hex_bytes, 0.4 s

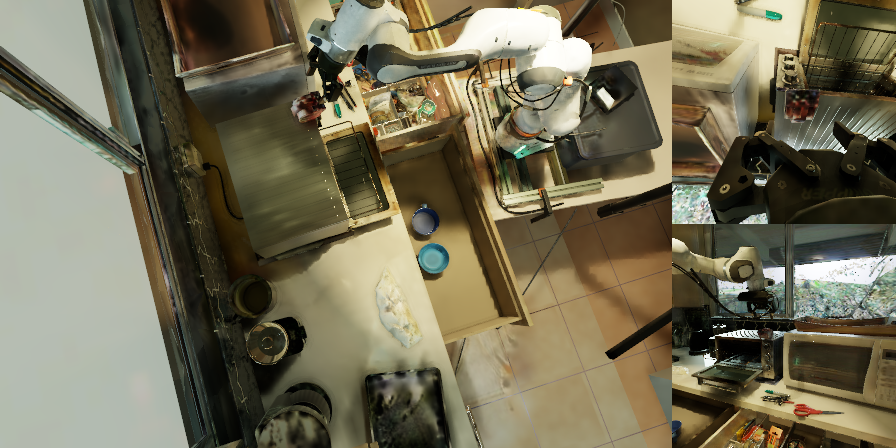R -57 1166 604, -38 91 -16, 39 0 -92, 88. Camera 1773, 0 98 18, 100 0 0

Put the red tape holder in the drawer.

7F182193F81A7E582E00E
